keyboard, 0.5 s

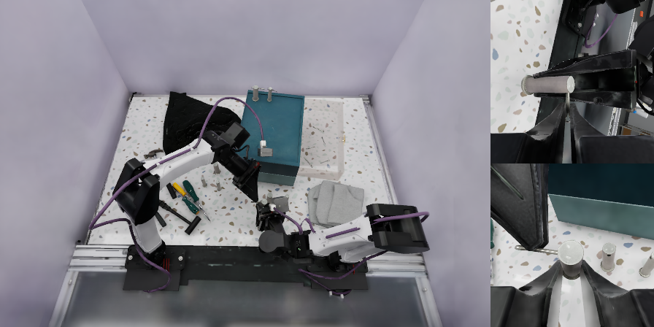R 43 858 338, -26 13 96, 96 16 24, 19. L 23 809 346, 72 53 -44, 22 -78 -59, 3. Camera 979, -1 87 50, 100 1 0

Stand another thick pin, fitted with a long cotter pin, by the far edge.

R> x19 L> x3
